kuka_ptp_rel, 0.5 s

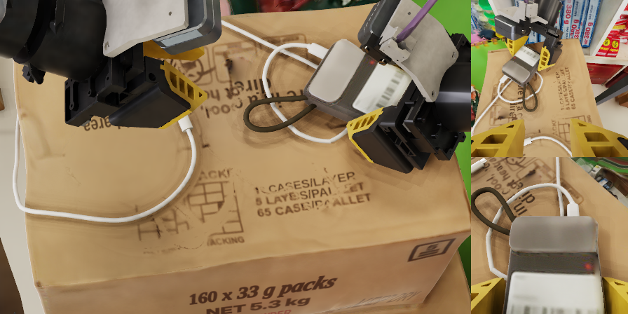R joints -7 117 59 -10 -46 -59, 404 -88 14, 34 69 -64, 88 -46 -3, 66. L joints 5 105 84 -71 49 91, 345 66 172, 5 -75 -66, -100 -8 1, 30. Camera -12 4 851, 39 4 -92, 1 -100 -4

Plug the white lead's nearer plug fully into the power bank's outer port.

R: PTP_REL {A1 0.05, A2 0.06, A3 0.30, A4 -0.70, A5 0.06, A6 -0.27}
R: GRIP(93.0)
L: PTP_REL {A1 0.07, A2 -0.10, A3 0.02, A4 -0.19, A5 -0.09, A6 0.11}
L: GRIP(30.4)
